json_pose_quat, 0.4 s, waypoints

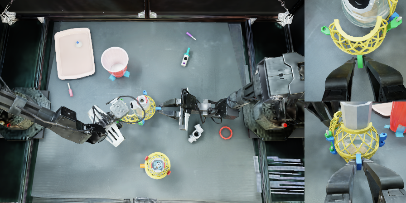R 13 -49 47, 9 96 -25, 100 -9 0, 8. L -36 101 47, 35 -36 -86, -75 -67 -3, 7. Camera -207 -15 934, 27 -1 -96, 0 -100 1
{"right": {"position": [0.013, -0.049, 0.047], "rotation": [0.411, -0.585, -0.534, -0.451], "gripper": 0.008}, "left": {"position": [-0.036, 0.101, 0.047], "rotation": [0.095, 0.880, -0.398, 0.242], "gripper": 0.007}}

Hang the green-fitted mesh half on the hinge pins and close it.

{"right": {"gripper": 0.000}, "left": {"position": [-0.021, 0.098, 0.047], "rotation": [0.115, 0.846, -0.465, 0.233], "gripper": 0.000}}
